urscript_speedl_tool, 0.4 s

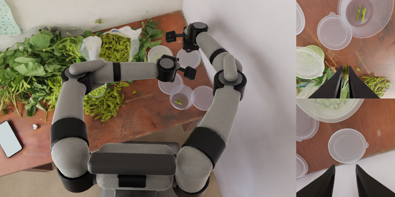R 192 1063 569, 1 100 1, 3 -1 100, 33. L 89 1025 411, 2 100 -1, -26 -1 -96, 10. Camera 1186, 1 96 29, 100 -1 0

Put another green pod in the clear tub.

speedl(in_tool([0.000, 0.000, 0.000, 0.00, 0.00, 0.00]), a=5) # right
rq_move(159) # right
speedl(in_tool([0.048, 0.013, 0.023, 0.01, -0.02, 0.13]), a=5) # left
rq_move(231) # left
